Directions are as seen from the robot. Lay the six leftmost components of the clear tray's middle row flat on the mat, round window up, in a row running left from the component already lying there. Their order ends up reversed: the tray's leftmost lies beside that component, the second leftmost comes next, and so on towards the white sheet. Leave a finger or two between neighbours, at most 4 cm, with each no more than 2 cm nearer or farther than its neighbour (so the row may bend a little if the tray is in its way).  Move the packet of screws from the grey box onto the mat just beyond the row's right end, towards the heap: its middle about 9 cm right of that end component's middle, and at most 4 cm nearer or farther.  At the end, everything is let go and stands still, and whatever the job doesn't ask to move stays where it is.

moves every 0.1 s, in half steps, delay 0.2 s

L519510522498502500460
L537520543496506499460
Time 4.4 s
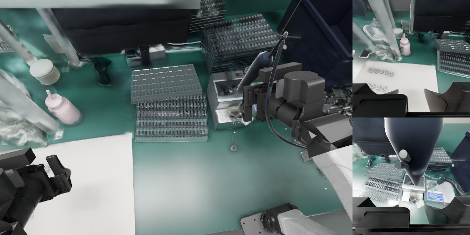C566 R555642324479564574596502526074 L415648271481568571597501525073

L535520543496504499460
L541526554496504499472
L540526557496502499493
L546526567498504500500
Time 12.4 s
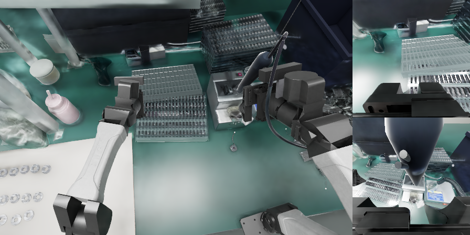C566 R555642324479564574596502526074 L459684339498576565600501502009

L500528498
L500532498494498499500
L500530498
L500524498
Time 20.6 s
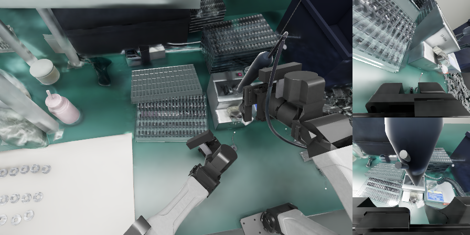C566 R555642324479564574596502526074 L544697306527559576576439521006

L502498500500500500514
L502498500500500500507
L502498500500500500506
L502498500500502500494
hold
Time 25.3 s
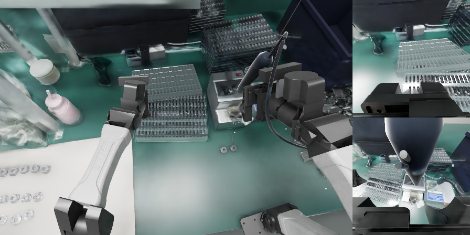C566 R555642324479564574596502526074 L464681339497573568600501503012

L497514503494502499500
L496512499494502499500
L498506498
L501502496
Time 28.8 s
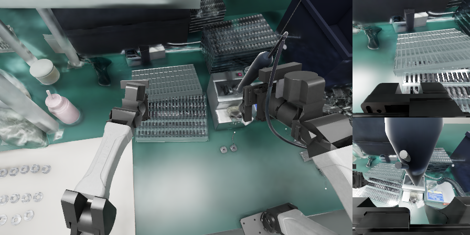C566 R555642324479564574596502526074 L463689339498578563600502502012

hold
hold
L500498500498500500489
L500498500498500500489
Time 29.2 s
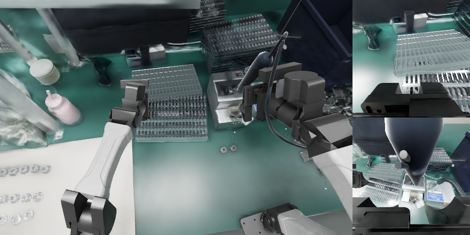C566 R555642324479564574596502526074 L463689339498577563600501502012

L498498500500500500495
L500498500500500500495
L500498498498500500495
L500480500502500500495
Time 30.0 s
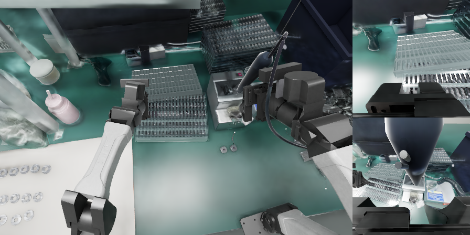C566 R555642324479564574596502526074 L463688339498577564600501501005

L510366498525498492495
L539372489526496486495
L565390479524494480495
L578420474519492477495
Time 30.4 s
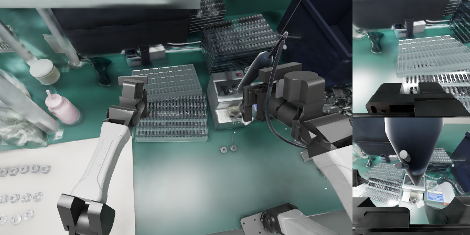C566 R555642324479564574596502526074 L463681339499574567600500502005

L598452471515492476495
L602468470513492475495
L596472470511490475495
L565464481512488479495
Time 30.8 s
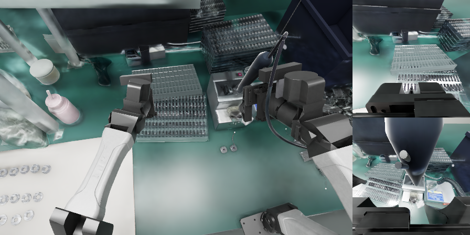C566 R555642324479564574596502526074 L474673336504570571600491503005

L562452484515486478495
L565448479517486476495
L577450470517486474495
L566450477515488476495
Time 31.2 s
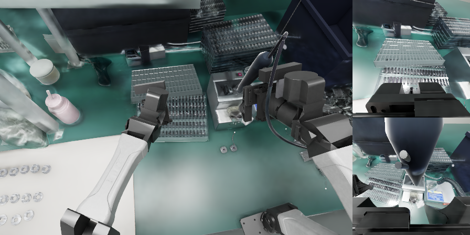C566 R555642324479564574596502526074 L486676331508570571598483506005

L572454473515490474495
L571458469512488473495
L573464461512488473495
L561460472513488476495
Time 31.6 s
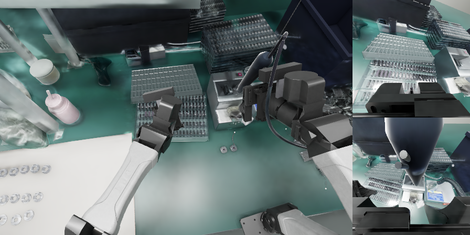C566 R555642324479564574596502526074 L497676326512568572596474509005

L566460466513490475495
L568458464512488473495
L570462455509486469495
L556458467510488473495
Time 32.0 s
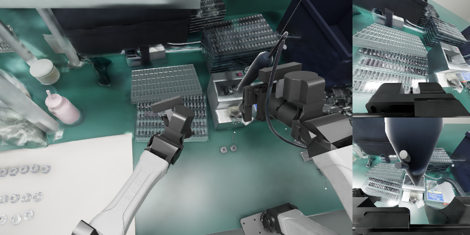C566 R555642324479564574596502526074 L507678320515567573593465513005

L559462462510490473495
L558464458510488471495
L562468449507488470495
L552464459508490473495
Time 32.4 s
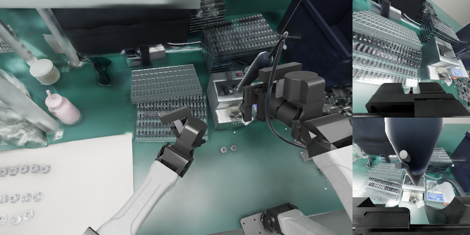C566 R555642324479564574596502526074 L517679313519566573589457516005

L555474461508490472495
L553486463508488472495
L555500461507488470495
L543490472507490476495
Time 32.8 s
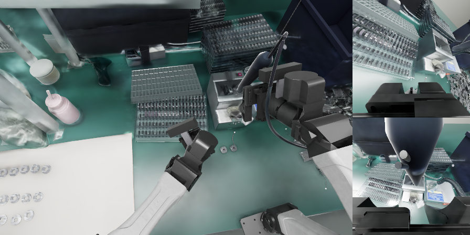C566 R555642324479564574596502526074 L525682305523565572584449519005

L532500489510492479495
L520506508511492483495
L511522514509492488495
L507536511506494492495
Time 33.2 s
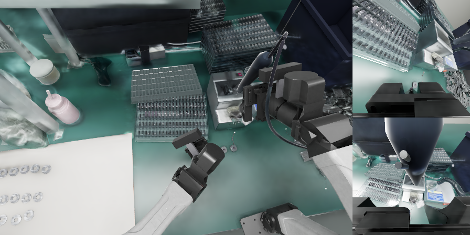C566 R555642324479564574596502526074 L532686300527563573579443521006

L504542507503496495495
L501542504
L501534504
L501524504503496497495
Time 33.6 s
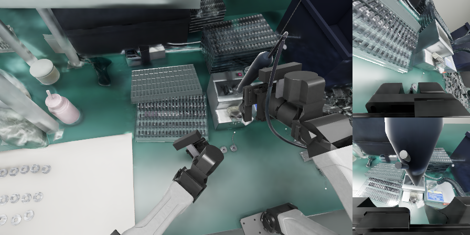C566 R555642324479564574596502526074 L533690301528561574577440521006

L499522504503496497495
L497524503
L497526503
L494528501
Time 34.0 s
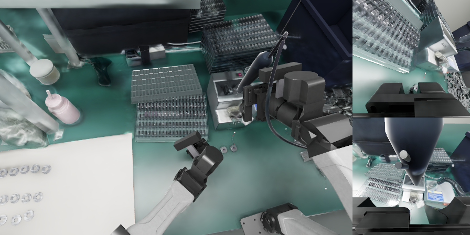C566 R555642324479564574596502526074 L534693302528560575577439520006

L494522501
L494518499
L494512499
L494510499
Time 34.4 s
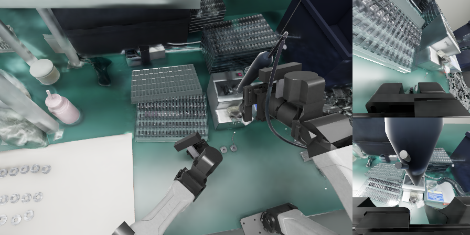C566 R555642324479564574596502526074 L534696302528560575577439520006

L494510499
L492512500
L494510499
L496506499
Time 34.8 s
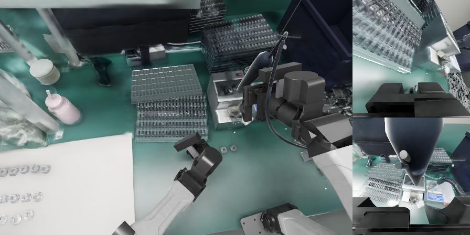C566 R555642324479564574596502526074 L534696303528559575576439520006

hold
hold
hold
hold
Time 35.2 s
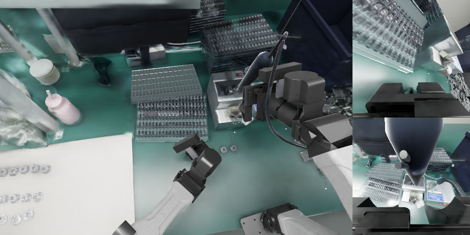C566 R555642324479564574596502526074 L533697302527560576576439521006

L500500500500500500514
L500500500500500500507
L500500500500500500506
L500500500500500500494
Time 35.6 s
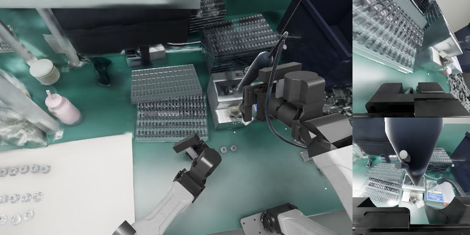C566 R555642324479564574596502526074 L533697303527559576576439521012

hold
hold
hold
hold
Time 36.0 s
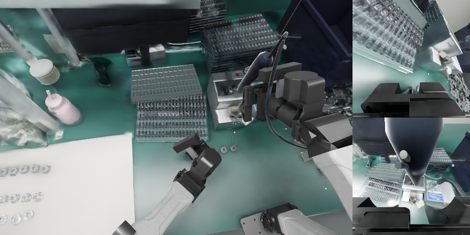C566 R555642324479564574596502526074 L533697303527559576576438521011

L487474495
L472448492
L459406483
L454358478
L445338502507506505500
L436348523507510515500
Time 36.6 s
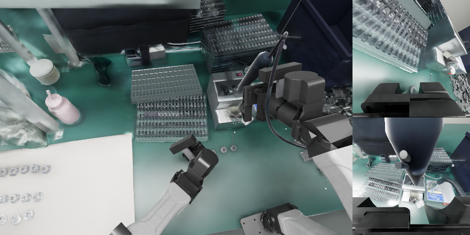C566 R555642324479564574596502526074 L529695301524562575577441524011

L428404543504512526500
L425452550499512533500
L426480546496514536500
L454498523495514530500
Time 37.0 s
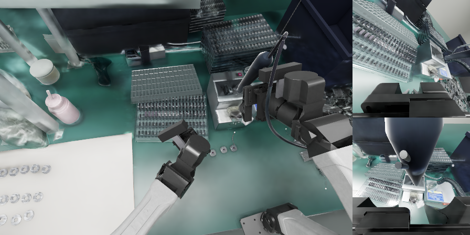C566 R555642324479564574596502526074 L519674308522557579579442520011

L458508522493516530500
L450510526493518530500
L440502541493518532500
L454494531495514524500
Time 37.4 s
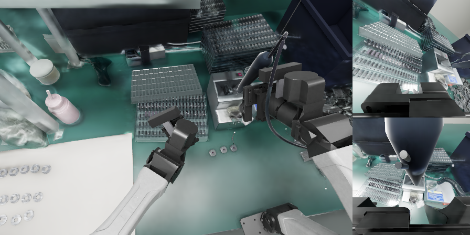C566 R555642324479564574596502526074 L509673315516560578587454518011

L444492531496512526500
L443494527496514528500
L434498536495516530500
L456498522495516524500
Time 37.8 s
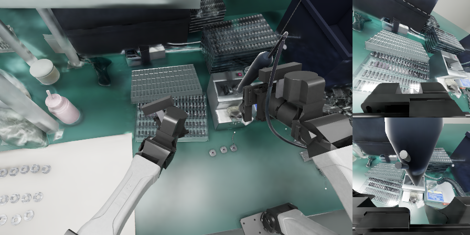C566 R555642324479564574596502526074 L501673321511563577591463516011

L444500525493514524500
L438502524492514527500
L431500530492516528500
L447498520493514522500
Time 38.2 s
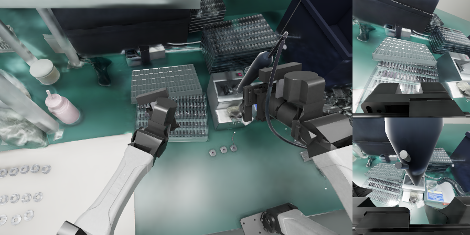C566 R555642324479564574596502526074 L491674328507565576596476513011

L440502516491514523500
L438506516491516523500
L433506521489516525500
L448506516490514521500
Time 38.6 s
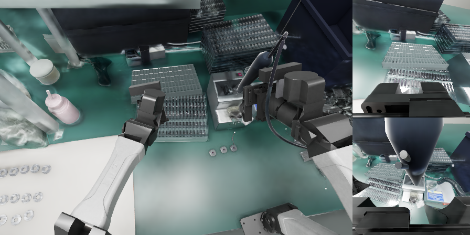C566 R555642324479564574596502526074 L480674333502567574599486510011

L456514512489512517500
L469520507489512513500
L475522508490512510500
L481520506490512509500
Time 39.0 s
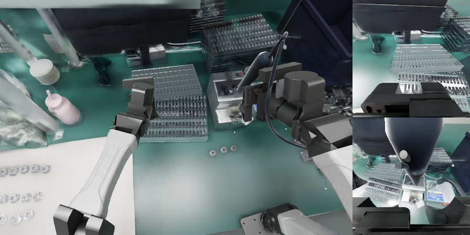C566 R555642324479564574596502526074 L471677337498569572600496507011

L482514504491510506500
L486506503493508504500
L492502502494506501500
L496504501494506501500
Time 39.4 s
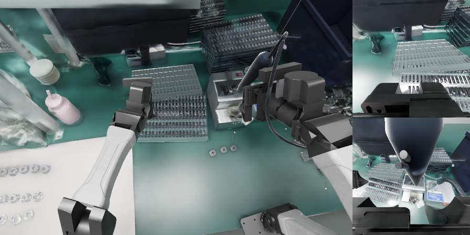C566 R555642324479564574596502526074 L468681339497572570600500505011

L498506502496506501500
L497510503494506501500
L496508501494506501500
L498500500496506501500
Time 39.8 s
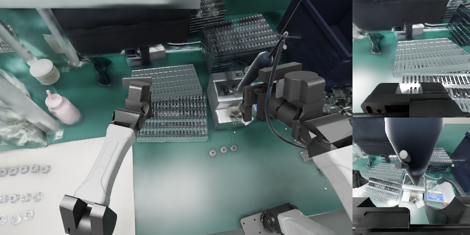C566 R555642324479564574596502526074 L467683339497573568600501504011

L499496496
L502490498
L502490498
L502490498
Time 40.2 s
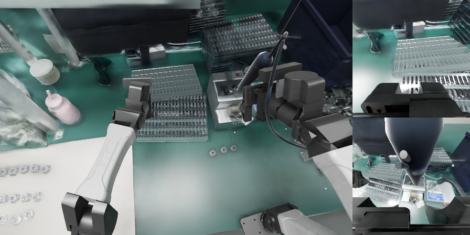C566 R555642324479564574596502526074 L466685340496574567600502504011

L502490498
L500492500
hold
hold
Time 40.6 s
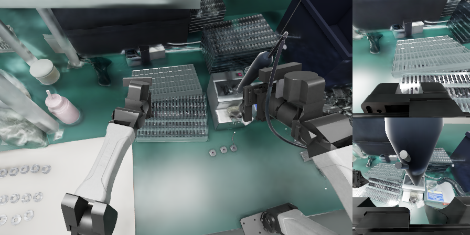C566 R555642324479564574596502526074 L466684340498574567600501502011

hold
L500504498
L500504500
L500504500
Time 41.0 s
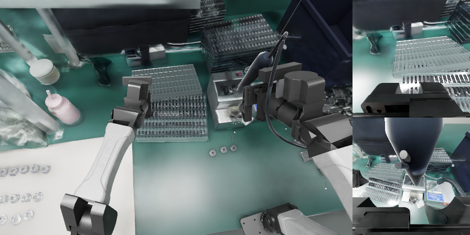C566 R555642324479564574596502526074 L466683340498574567600501501011

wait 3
L502510500500498498500
L502514500497496497500
L502522498
L502526498496496499500
L502522498
L502522498
L502522498496498499500
